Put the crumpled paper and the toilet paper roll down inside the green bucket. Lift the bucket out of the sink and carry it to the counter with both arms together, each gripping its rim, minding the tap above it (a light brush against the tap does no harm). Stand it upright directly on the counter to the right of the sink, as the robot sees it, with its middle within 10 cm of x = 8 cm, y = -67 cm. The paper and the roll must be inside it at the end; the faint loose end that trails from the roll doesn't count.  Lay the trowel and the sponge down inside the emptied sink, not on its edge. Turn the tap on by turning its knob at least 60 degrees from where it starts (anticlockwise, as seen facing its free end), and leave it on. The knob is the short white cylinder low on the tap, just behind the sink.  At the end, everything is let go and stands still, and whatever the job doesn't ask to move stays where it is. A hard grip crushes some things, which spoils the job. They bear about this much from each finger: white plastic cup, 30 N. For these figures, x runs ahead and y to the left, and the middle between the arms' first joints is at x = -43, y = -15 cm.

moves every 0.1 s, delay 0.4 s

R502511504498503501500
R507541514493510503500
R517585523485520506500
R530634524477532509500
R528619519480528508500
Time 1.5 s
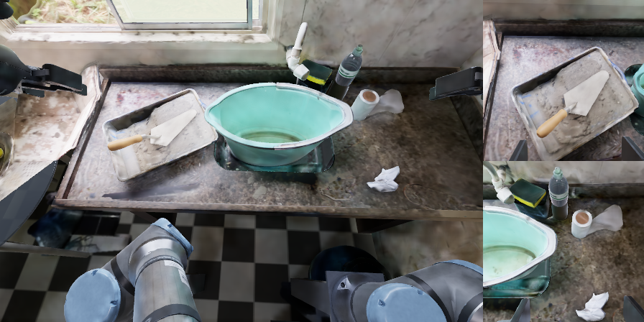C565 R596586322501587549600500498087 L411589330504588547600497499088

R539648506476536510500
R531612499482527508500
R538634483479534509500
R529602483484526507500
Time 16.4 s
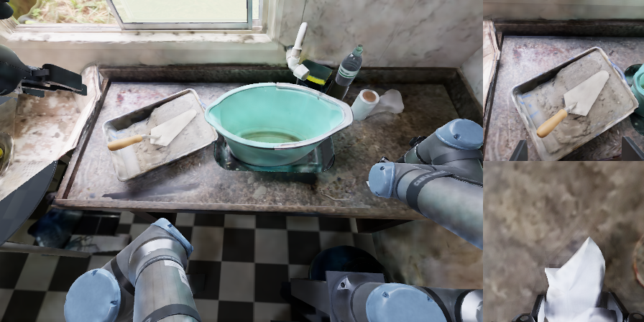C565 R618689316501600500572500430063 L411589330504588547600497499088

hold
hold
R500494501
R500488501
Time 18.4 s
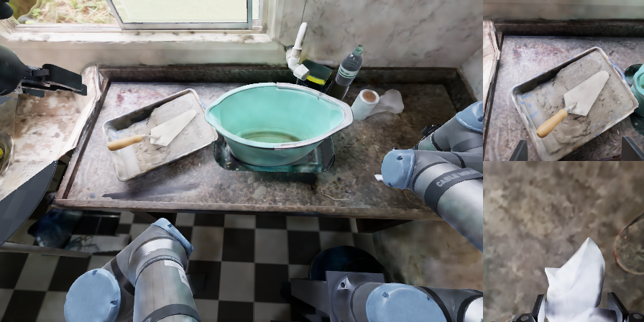C565 R618674316501600500572500430063 L411589330504588547600497499088

R499476500
R499475500
R498474500
R498474500
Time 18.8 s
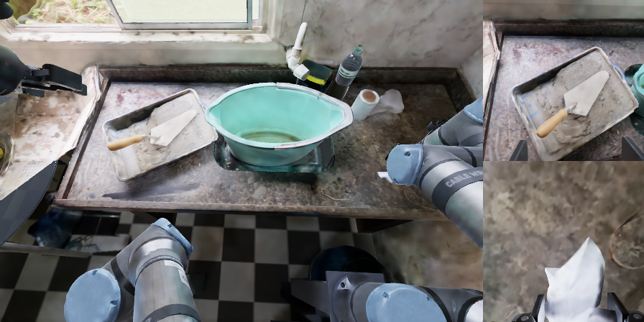C565 R618668316501600500572500430063 L411589330504588547600497499088

R498473500
R499479500
R499485500
R500490500
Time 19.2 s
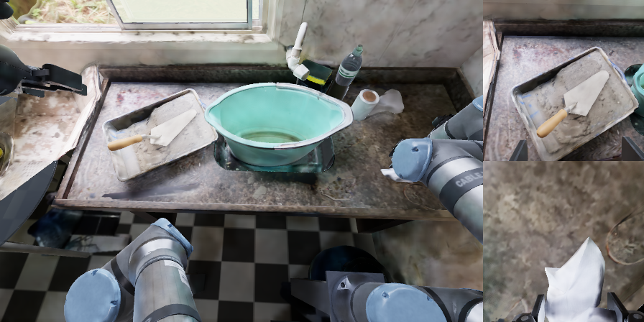C565 R617663316501600500572500430062 L411589330504588547600497499088

R500494500
R500496500
R500497500
R500498500
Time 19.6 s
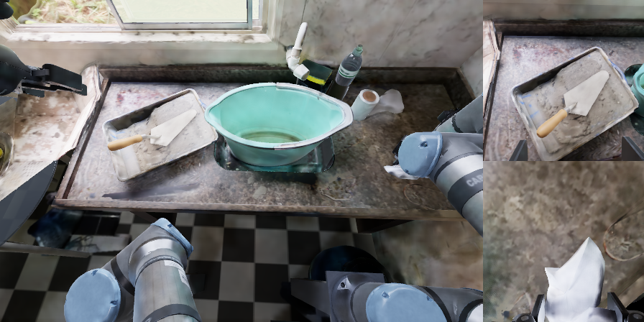C565 R617658316501600500572500430062 L411589330504588547600497499088

hold
hold
hold
hold
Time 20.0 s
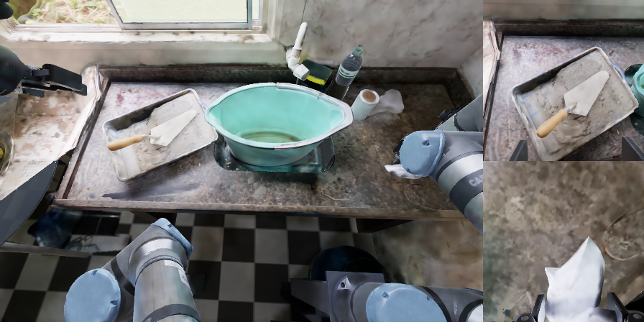C565 R617657316501600500572500430062 L411589330504588547600497499088

hold
R496499506
R483495521501500497490
R463490543503500494490
R437484566505499491490
R408478583509499488490
R420481569508499491490
R399478571511499491490
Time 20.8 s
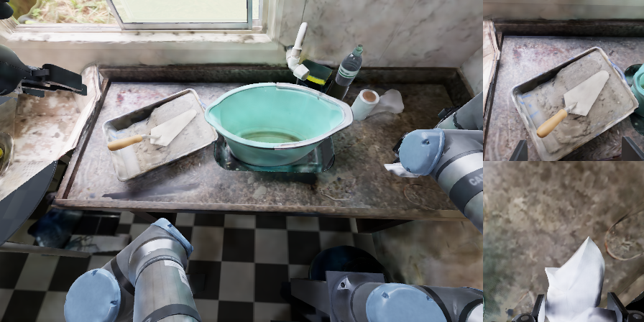C565 R615656318501600501572500430062 L411589330504588547600497499088

R383476567513499492490
R404480551511499494490
R394479546512499495490
R398480537512499496490
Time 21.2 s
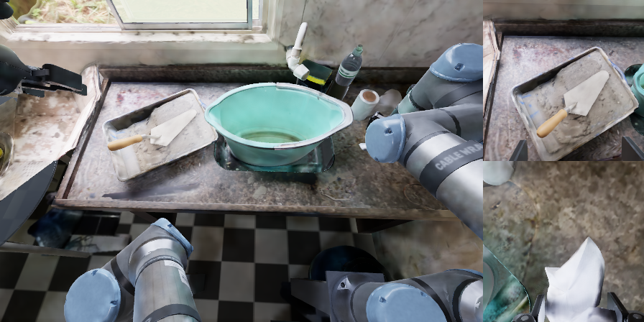C565 R599652334509599506572497431062 L411589330504588547600497499088

R411484528511499498490
R435488519508499499490
R459493511505499499490
R478496505
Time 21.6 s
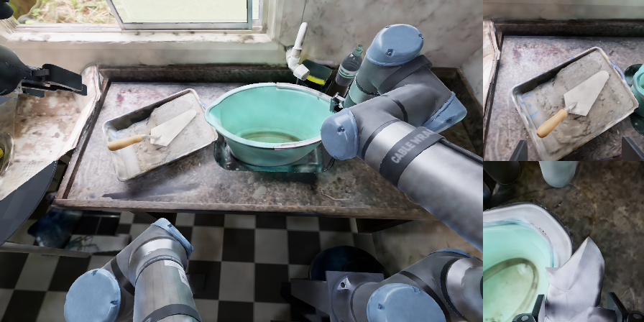C565 R574647348515598515573500431062 L411589330504588547600497499088

R489499503
R495500501
R498500501
hold
